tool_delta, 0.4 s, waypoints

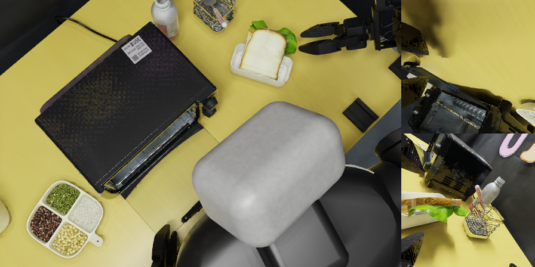R 244 1066 442, -94 34 -3, 24 71 67, 92. L -74 1135 -27, 13 42 90, -40 -81 43, 35. Camera 1173, 0 98 19, 100 0 0

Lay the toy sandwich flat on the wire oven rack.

R494504501498501500501 L500500500500500500498
